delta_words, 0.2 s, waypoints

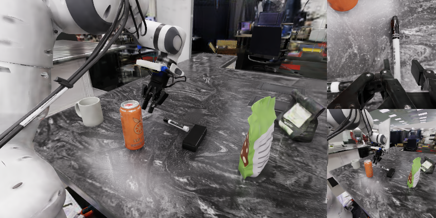R -77 351 678, -41 81 -42, -71 0 70, 38. Camera 397, -1 47 88, 100 3 0

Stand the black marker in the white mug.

R right 2 down 20 away 3 tipaway 1 ccw 1 tipright 1 open 1
